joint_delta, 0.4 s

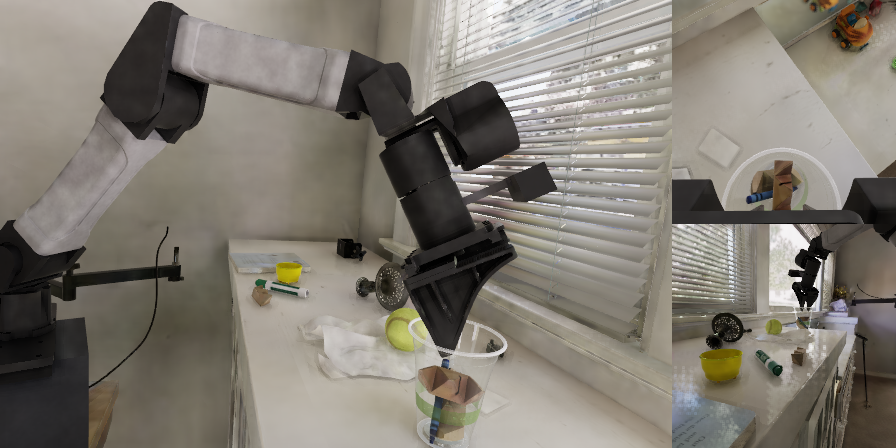R joints -46 131 120 -49 5 3, 360 -387 103, 29 -42 -86, -78 -63 4, 33. Camera 47 -644 261, 55 82 -14, 83 -55 8

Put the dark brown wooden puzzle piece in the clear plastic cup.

R501542771233501500540
